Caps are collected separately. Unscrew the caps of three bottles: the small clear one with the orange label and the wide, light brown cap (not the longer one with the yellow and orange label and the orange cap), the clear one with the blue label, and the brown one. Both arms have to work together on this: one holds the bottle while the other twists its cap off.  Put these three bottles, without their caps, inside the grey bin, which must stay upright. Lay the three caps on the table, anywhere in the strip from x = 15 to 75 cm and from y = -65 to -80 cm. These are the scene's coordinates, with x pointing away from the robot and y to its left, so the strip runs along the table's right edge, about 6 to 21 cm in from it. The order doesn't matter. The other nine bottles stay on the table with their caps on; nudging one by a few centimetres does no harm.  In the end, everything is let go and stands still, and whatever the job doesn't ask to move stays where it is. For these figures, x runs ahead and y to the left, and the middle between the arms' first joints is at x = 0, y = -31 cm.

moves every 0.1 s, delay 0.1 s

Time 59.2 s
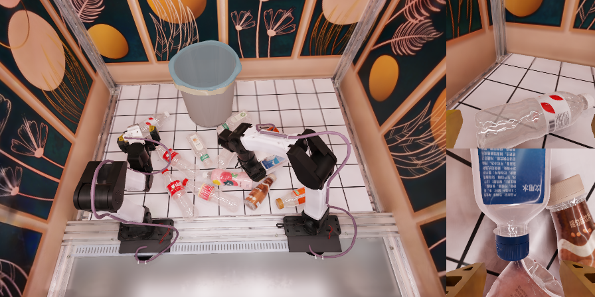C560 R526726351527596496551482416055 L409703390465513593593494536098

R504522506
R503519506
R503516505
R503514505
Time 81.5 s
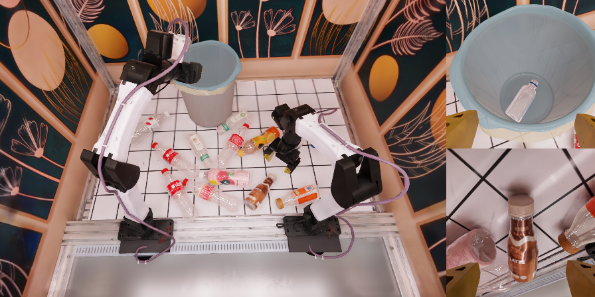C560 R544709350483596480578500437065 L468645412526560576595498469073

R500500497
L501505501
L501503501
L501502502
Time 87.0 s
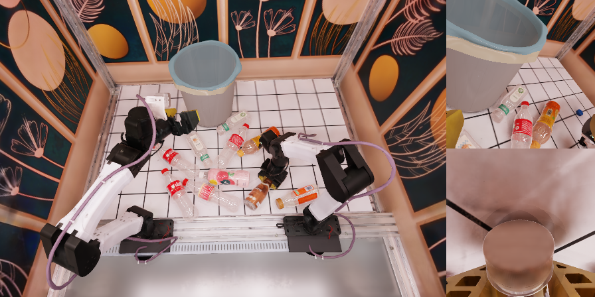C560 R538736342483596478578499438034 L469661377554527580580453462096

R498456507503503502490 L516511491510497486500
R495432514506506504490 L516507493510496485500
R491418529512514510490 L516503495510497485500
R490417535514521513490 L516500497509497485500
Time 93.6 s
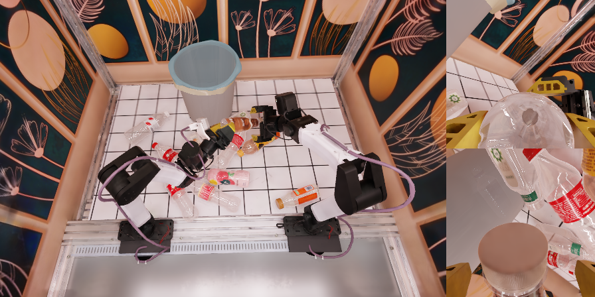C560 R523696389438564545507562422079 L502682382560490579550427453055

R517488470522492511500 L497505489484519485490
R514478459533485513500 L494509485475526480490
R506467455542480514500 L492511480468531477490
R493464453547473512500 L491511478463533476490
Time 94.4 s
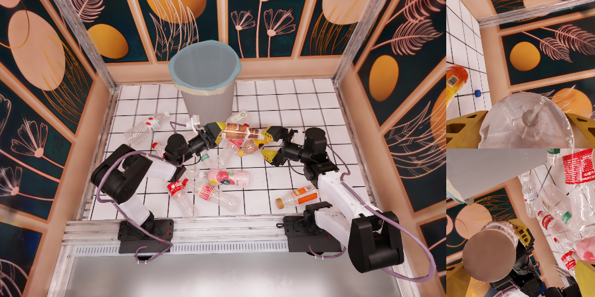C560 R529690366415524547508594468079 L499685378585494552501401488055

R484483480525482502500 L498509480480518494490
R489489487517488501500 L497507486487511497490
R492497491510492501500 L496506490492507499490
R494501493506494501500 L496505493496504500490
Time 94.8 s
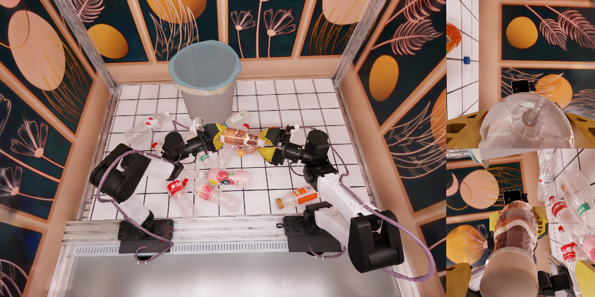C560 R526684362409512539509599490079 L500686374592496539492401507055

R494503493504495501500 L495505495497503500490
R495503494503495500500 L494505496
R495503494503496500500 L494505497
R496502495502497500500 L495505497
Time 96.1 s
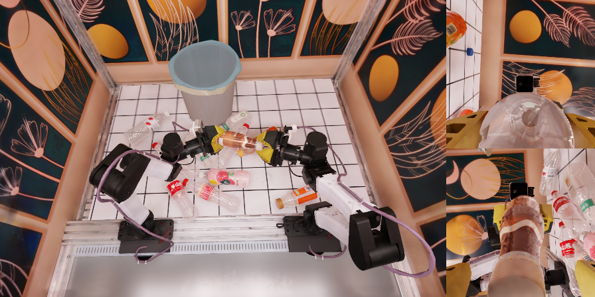C560 R524684360407510535509599496079 L499688372593497536493401511055

hold
hold
hold
hold
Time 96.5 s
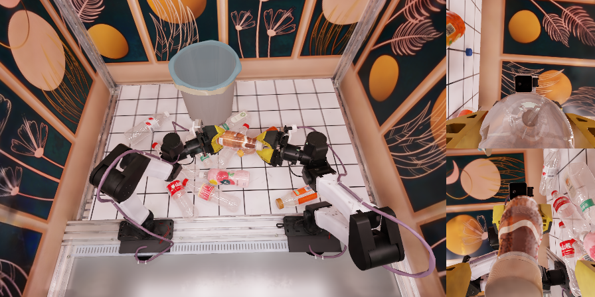C560 R524684360407510535509599496079 L499688372593497536492401511055

R500497499499500500460
R500494497499500500460
R500494497499500500460
R500495498499500500460
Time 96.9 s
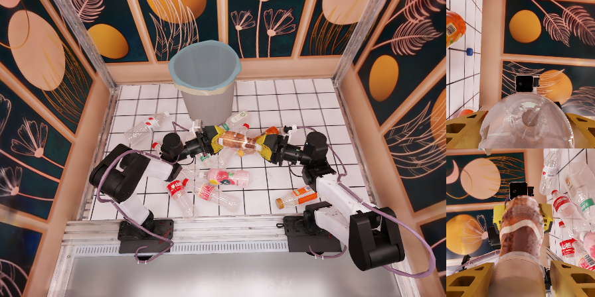C560 R524684360407510534509600496038 L499688372593497536493401511055

R501496500499500500465 L500498502
R501496500499500500466 L500498502
R501496500503500499466 L500498502
R501496500507500497490 L500498502
R501496500523498491490 L500498501
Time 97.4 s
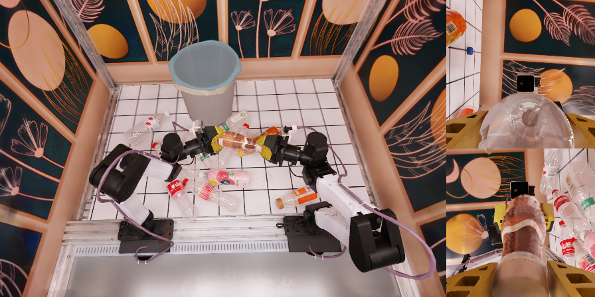C560 R524684359407510534509600497035 L499688372593497536493401511055

R501496500537497486490 L500498501
R501496500553495480490 L500498501
R501496501564495475490 L500498501
R501496501570494473490 L500498501
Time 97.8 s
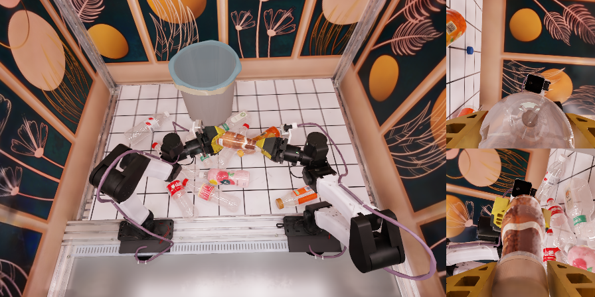C560 R524683359406510534521593530035 L499688372593497535493401511055

R502496501573494472490 L500498501
R503497501573494472490 L500498502
R504497501573494472490 L500498502
R505497500568495474490 L500498501
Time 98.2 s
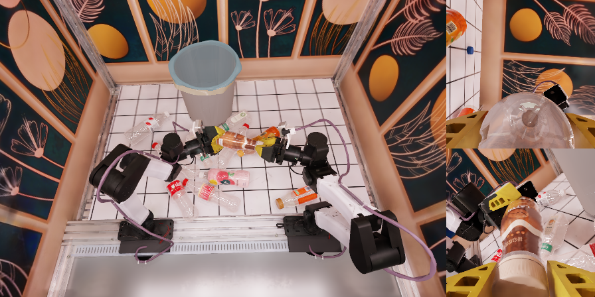C560 R524683358407510534535544583035 L499688372593497535493401511055

R506498499563495475490 L500498501
R509498498551496480490 L500498501
R512498497540497484490 L500498501
R515498495525498490490
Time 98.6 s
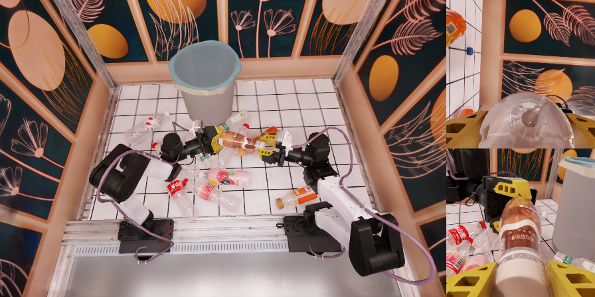C560 R525682357407510535533481593035 L499688372593497536493401511055

R517498494514499494490
R515499493506499497490
R512500492 L501502499
R507501493 L501503499
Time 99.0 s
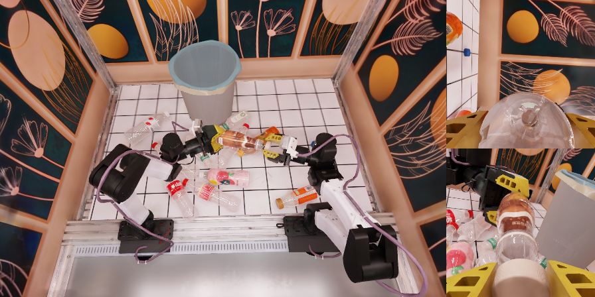C560 R529681356408510537531463587035 L499687372593496537492401510055

R504501495 L501503499
R502501497 L501503499
R502500498 L501503500
R502499499 L501503500
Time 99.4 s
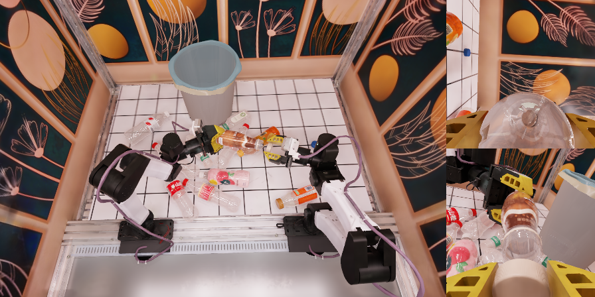C560 R530682355407510536530463588035 L499687372593496537492401510055

R502498500 L501503500
L500503500
L500503500
R500498501 L500503500
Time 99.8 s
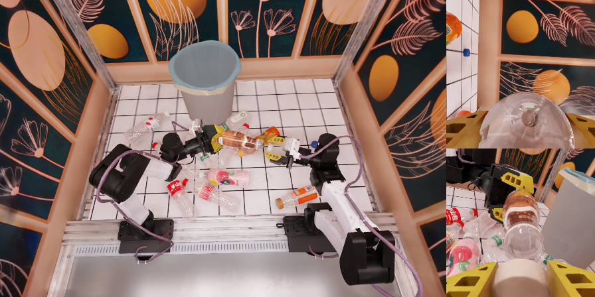C560 R531682354407511535530464589035 L499687372593496537492401510055

R500498501 L500503500
R500498501 L500503500
R500498501 L500502500
R500498501
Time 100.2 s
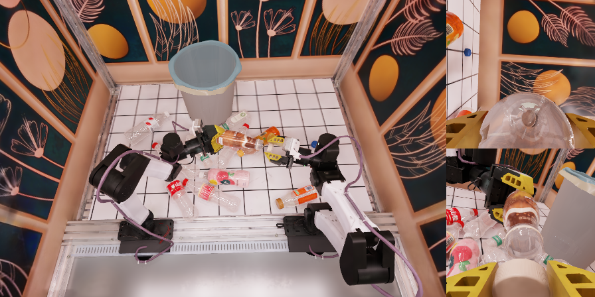C560 R531682354407511535530464589035 L499687372593496537492401511055

R500498501
R500498501
R500498501
R500498501
R500498501
hold
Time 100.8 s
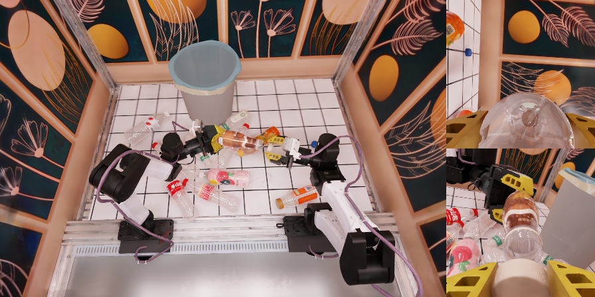C560 R531682355407511535530464588035 L499687372593497537492401511055

hold
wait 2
R502500501499502499490 L497493505503497501490
R505501502497504499490 L495485511505494501490
R511504504492510498490 L487464525512487502490
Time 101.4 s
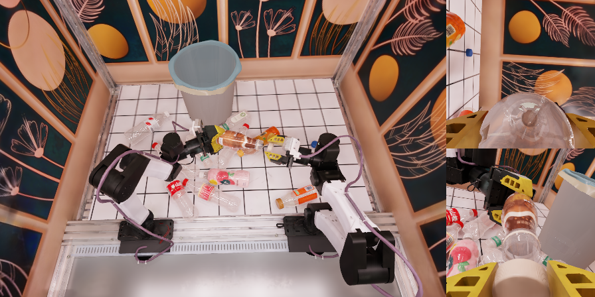C560 R531681355407510536530464588035 L499687372593497537493401510055

R517507505488515498490 L479446537518480502490
R523510507484519497490 L471435546521474505490
R526514509480522496490 L468435547521472508490
R529518510476524495490 L465441548518470512490
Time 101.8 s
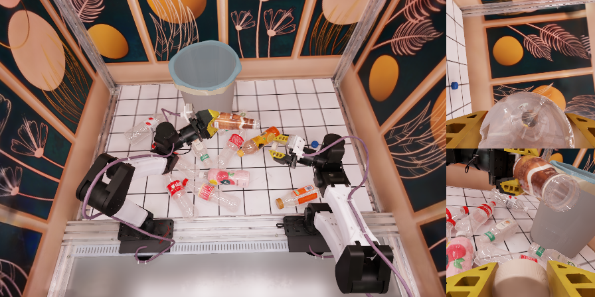C560 R536680356412514546540469586035 L493668382585489551494401488055

R531522509473525495490 L464446548516468516490
R536526509470527494490 L463452549513467522490
R539528508468528494490 L462454550511466526490
R542531507466529492490 L465465553508468532490
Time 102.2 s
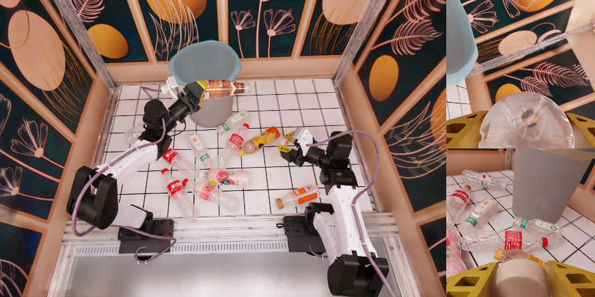C560 R545681360427529562559483579035 L483645396569485571513406467055

R544532505465529491490 L469477556504469537490
R546539505461528490490 L480502561499474543490
R548541504460528490490 L489528568492477547490
R549542502459526489490 L498557571486483550490
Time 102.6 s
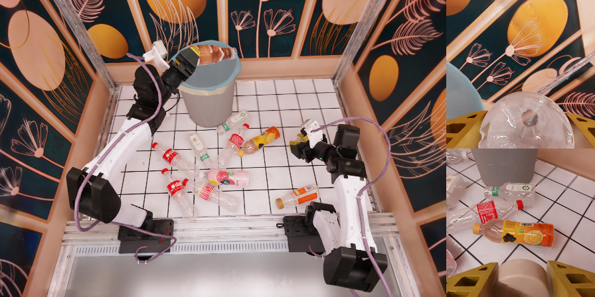C560 R558686365448554567578497563035 L475625411550491586550422463055

R549542499460524488490 L502572569483487551490
R548543497461522487490 L506580562482493552490
R548544495461520486490 L508583555483497552490
R547546493462517485490 L509587546483502550490
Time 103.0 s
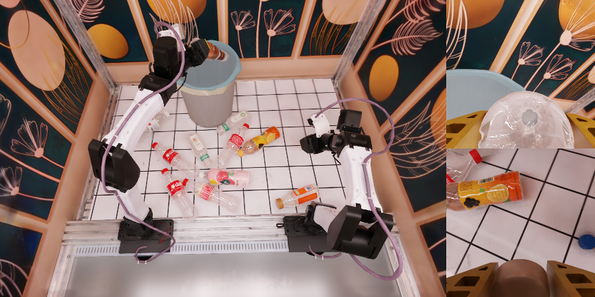C560 R572697370469581550590507543035 L477639434537521591584451478055

R547547494463515484490 L508591540483506549490
R543553491465512485490 L508592531483510545490
R540556490467511485490 L509592523483512541490
R534555488472508487490 L508587514483514535490
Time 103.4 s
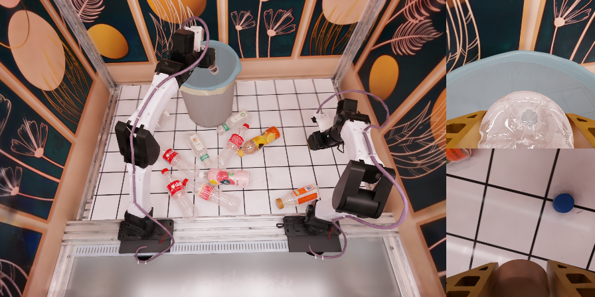C560 R585711373487596524595506530035 L479661448526546585597489477055

R528552489477506489490 L508581510485514529490
R521546490483505491490 L508573505486514523490
R517542493489504492490 L507567503487513518490
R512536494492503494490 L507558501489511513490
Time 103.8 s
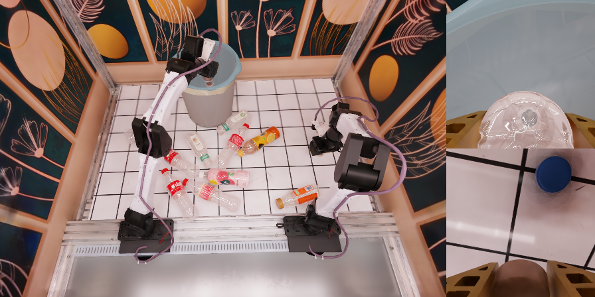C560 R591726373495600503597504525035 L481680453521561576593512464055

R508534490493503496490 L507553500490510509490
R504530485493503498490 L507544498491508506490
R502525483493503498490 L508535499493507503490
R501519483493503498490 L508528498494505501490
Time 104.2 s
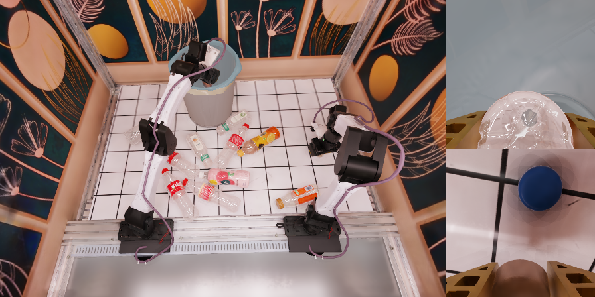C560 R594733375499600504597500524035 L482690453521568571588518456055

R501516483493502499490 L508524498494504500490
R500515482492502499490 L507523499495503500490
R499515480491502499490 L506523499495502500490
R499515480491502500490 L506526498494502500490
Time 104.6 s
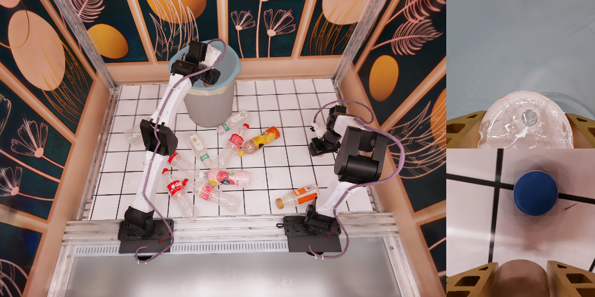C560 R594733376500600505597499524035 L482690453522568570587519454055

R499515480491502500490 L506526498494501500490
R499513482492502500490 L505524499494501500490
R500507488495502500490 L503519499495501500490
R500502493497501500490 L502509499
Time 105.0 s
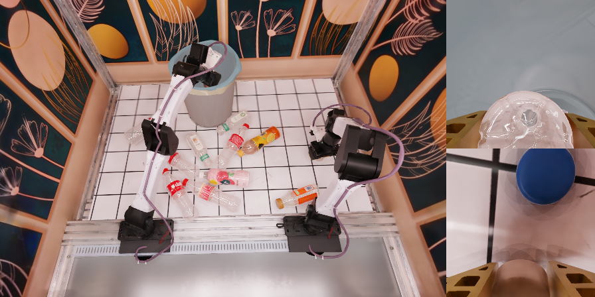C560 R594737372500600500597500523035 L483696453523571567586518452055

R500500496 L502497499
R499500496 L501489500
R499500496 L500490501
R499500496 L500493501
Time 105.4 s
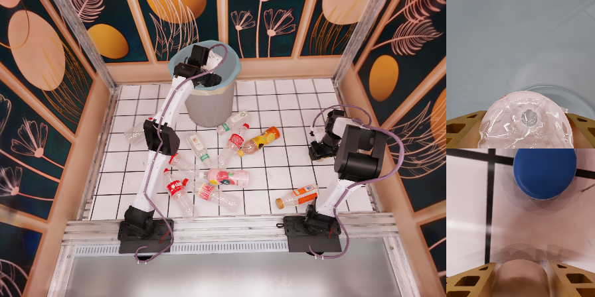C560 R594737372500600499598500522035 L483698452523572565586517451055

R499500497 L500497500
R499500498
hold
hold
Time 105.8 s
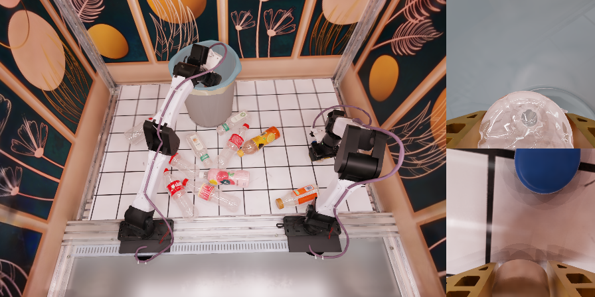C560 R594737371500600498598501522035 L483696452523571566586517451055

hold
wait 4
R500500500500500500540 L500501500500499500520
R500500501500500500540 L499501500500499500520
R500500501500500500539 L499502500500500500517
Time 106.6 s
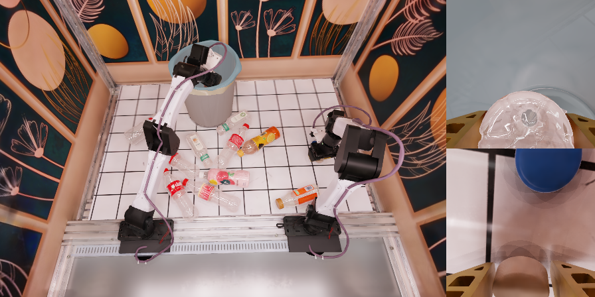C560 R594737371500600498598501522056 L483696452523571566586516452064

R500500500500500500509 L498501500
R499490500 L498497498501499499500
R499480500 L498493497
R494455496500494500500 L496477493502497495500
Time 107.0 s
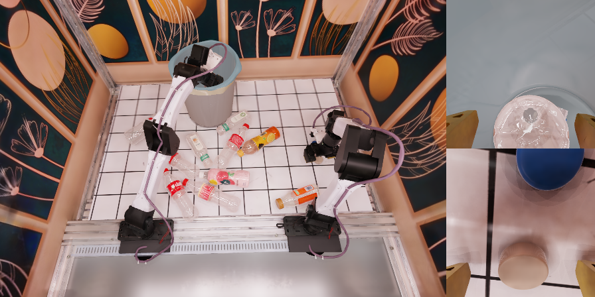C560 R594737370499600496598501522080 L483700452523574564586516452073

R490430496502490499500 L494445493508496491500
R478417488502478498500 L493411489513495486500
R465417475500467499500 L490394485515494483500
R453438459495455499500 L485391475514493483500
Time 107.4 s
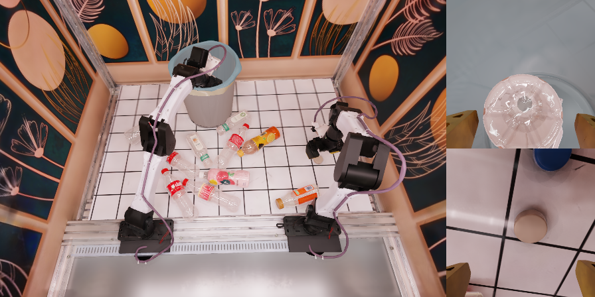C560 R591721368500600496595501531080 L482696448523575563588511454073

R451454451492450499500 L481397468512492484500
R454469450492446499500 L479409458508493486500
R457478451493444499500 L478418452507493488500
R460487452493443499500 L476431443504494491500
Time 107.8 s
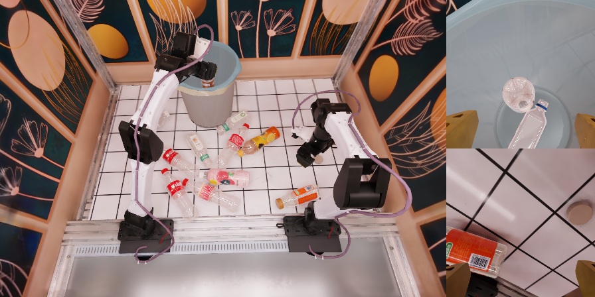C560 R574708356503600491568504573080 L478667438528564572592503462073

R463492455493442498500 L475441437502495494500
R466496459494442498500 L476454440501496496500
R469498463495443498500 L478466444501496498500
R476499469496451499500 L483480457500497500500
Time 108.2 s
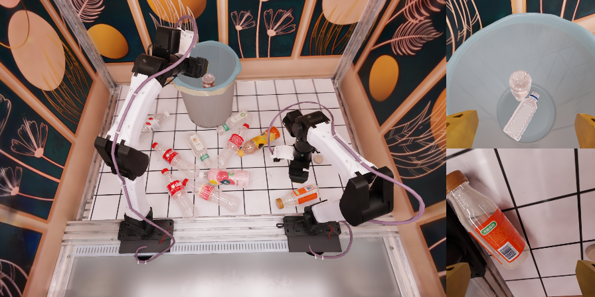C560 R560707342511599487514511598080 L472649422529559575594498466073

R481498474497457499500 L486489468
R489498482498469499500 L490494482
R493497487499477500500 L493498487
R499496492500487500500 L494497490
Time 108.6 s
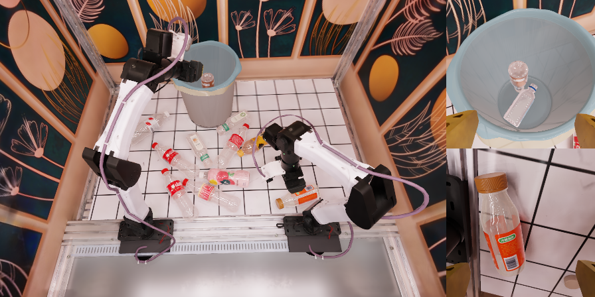C560 R553708334517598489473516595080 L469646414529560575594496467073

R501495494501492500500 L494495490
R502495495501495500500 L494493490
R503495495501496500500 L494493490
R503495496501496500500 L495491492
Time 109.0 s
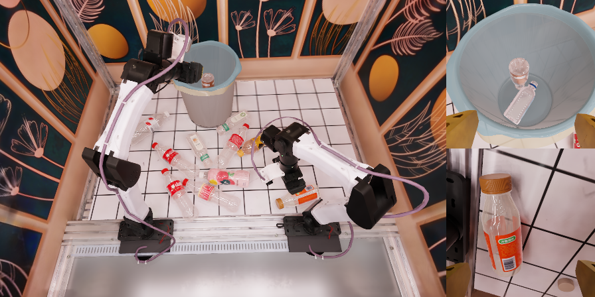C560 R552708333518598489468516593080 L468647414528561574594497467073

R503495496501496500500 L497492494
R502496496501497500500 L499496497
R502497497
R501499498 L501503501
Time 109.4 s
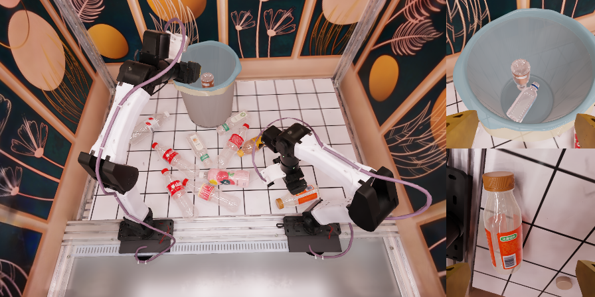C560 R553707333518598491465515593080 L467644412527559576595498468073

L501503502
L501502501
L501502501
L501502501
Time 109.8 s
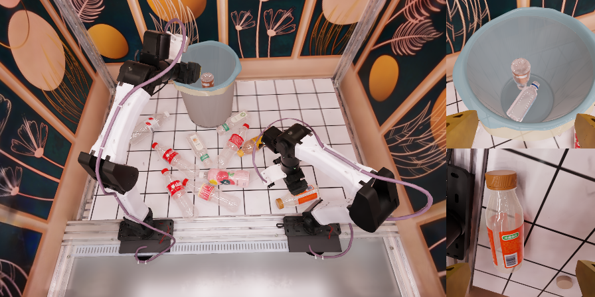C560 R553707332518598491465515592080 L467644412527559576595498468073

L500500501
L500500501
L500500501
R503504499498501501500 L500501499500500498500
R507507498496502502500 L500502496500500497500
R512518494493503503500 L499502489502499493500
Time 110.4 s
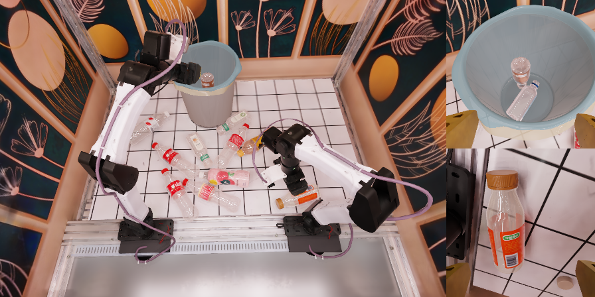C560 R553707332519598490464517592080 L467646411527561575595498468073

R514526492491504505500 L498496482506499489500
R511535490492504507500 L499489475509499484500
R505539493495503509500 L501483473512500480500
R499538496499502509500 L504483472513501477500
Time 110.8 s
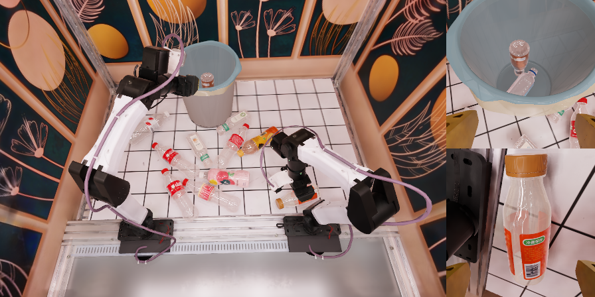C560 R561716326521595477469528591080 L465653404528561575596491472073

R496536499501502509500 L505486472513502475500
R493532502503502509500 L506487470512503474500
R494529502503502508500 L506486469512503473500
R494523501502502507500 L506484471512504475500
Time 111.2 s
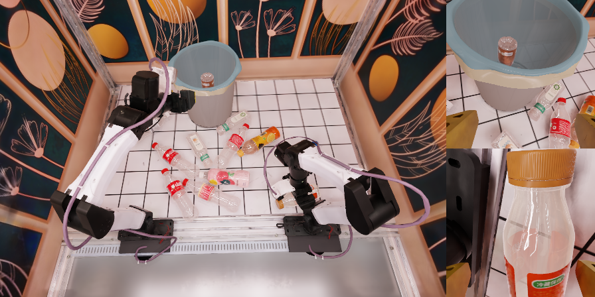C560 R564727323518595475469530590080 L464656392537549579593475472073

R494519502502502506500 L505483474511504477500
R492514504502502506500 L506482482510504481500
R492510506502502505500 L506483488508504485500
R492507506502502505500 L506483496506504490500
